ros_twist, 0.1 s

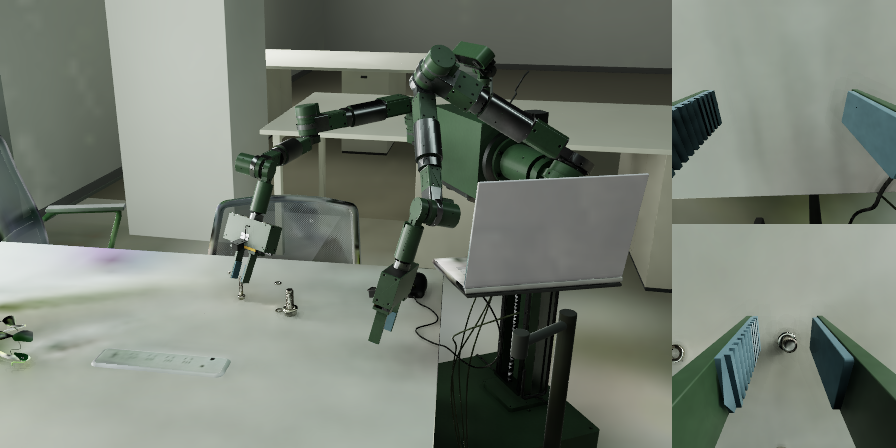R 684 4 68, 35 20 -92, 50 -87 1, 35. L 460 402 70, 27 -1 -96, -65 -74 -18, 86. Camera 1033 1675 827, -32 -88 -34, -94 34 0

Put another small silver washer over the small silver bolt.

right_twist: {linear: {x: -0.045, y: -0.042, z: 0.100}, angular: {x: 0.00, y: 0.00, z: 0.00}}
right_gripper: {position: 0.035}
left_twist: {linear: {x: 0.000, y: 0.000, z: 0.000}, angular: {x: 0.00, y: 0.00, z: 0.00}}
left_gripper: {position: 0.086}
